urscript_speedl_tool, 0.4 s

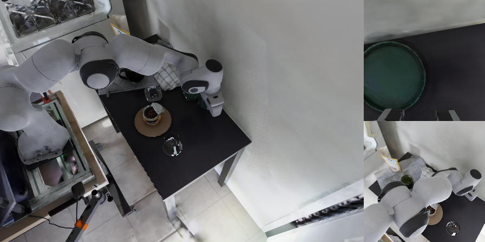R 120 1040 696, -2 100 1, 38 2 -92, 26. Camera 1097, 0 87 50, 100 0 0

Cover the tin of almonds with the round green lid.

speedl(in_tool([0.002, -0.001, 0.007, 0.00, 0.00, 0.00]), a=5)
rq_move(170)
